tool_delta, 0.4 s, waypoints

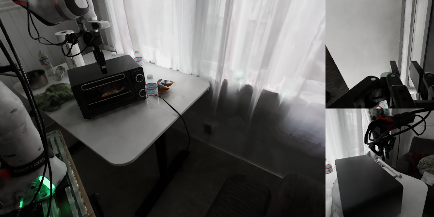R -297 378 782, 14 96 -23, -45 27 85, 22. Camera 627, -4 62 78, 100 7 0

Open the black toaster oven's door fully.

R512505506499502499501
